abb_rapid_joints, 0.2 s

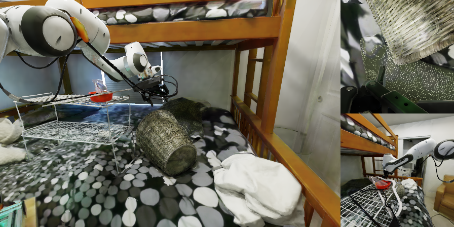R joints 17 32 12 -83 -27 134 -3, 735 309 300, 41 -5 -91, -62 72 -31, 87. Camera 219 -473 549, 57 76 -31, 80 -61 -2
MoveAbsJ [16.6,32.1,11.6,-82.6,-26.8,134.0,-3.2], vmax, fine, tool0;
g_MoveTo 87.3;

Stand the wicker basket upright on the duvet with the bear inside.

MoveAbsJ [17.0,33.4,11.1,-80.5,-26.7,132.2,-1.9], vmax, fine, tool0;
